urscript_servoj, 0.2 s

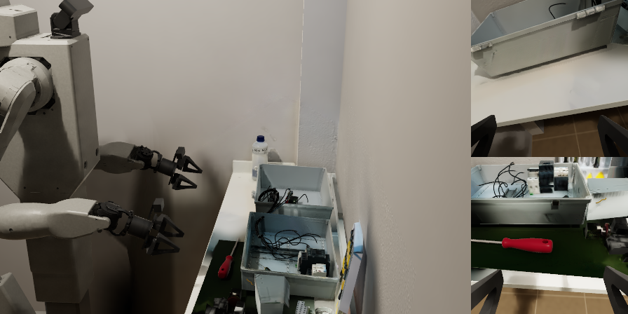R joints 30 -3 -2 126 -5 -26 1, 451 -239 132, 93 2 -36, 2 -100 -2, 90. L joints -31 14 -1 -126 -6 25 -1, 444 246 129, 93 -1 -35, -12 -95 -29, 89. Torso joints -205. Base. Camera 697 -1612 897, -5 94 -34, 100 6 0
servoj([0.5268, -0.0610, -0.0392, 2.1915, -0.0817, -0.4608, 0.0134]) # right
rq_move(1) # right
servoj([-0.5488, 0.2423, -0.0257, -2.1952, -0.1028, 0.4447, -0.0176]) # left
rq_move(3) # left
set_torso([-0.205])
set_base([0.000, 0.000, 0.0000])

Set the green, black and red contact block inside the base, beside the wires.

rq_move(2) # right
rq_move(1) # left
set_base([0.005, -0.008, 0.0000])
